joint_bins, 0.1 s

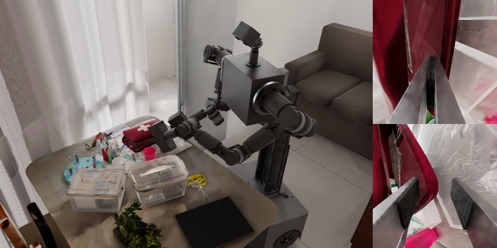R joints 109 -109 21 82 -43 -106 -9, 395 -173 41, 72 -33 -61, -56 26 -79, 37. L joints -123 -111 150 -65 -19 47 90, 492 -132 59, 34 -70 -62, -28 56 -78, 0. Camera 795 1238 1120, -28 -77 -56, -94 34 0

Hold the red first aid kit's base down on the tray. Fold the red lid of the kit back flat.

134 132 121 131 138 121 134 113 127 125 127 134 128 124 129 0
